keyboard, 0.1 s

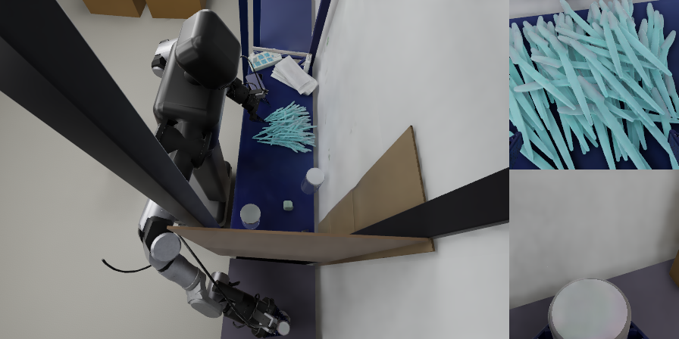R 104 1012 -170, 84 39 -39, -42 1 -91, 39. L 67 1063 763, 79 58 -19, -24 0 -97, 103. Camera 1176, 0 92 39, 100 0 0

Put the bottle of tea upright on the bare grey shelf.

R> x39
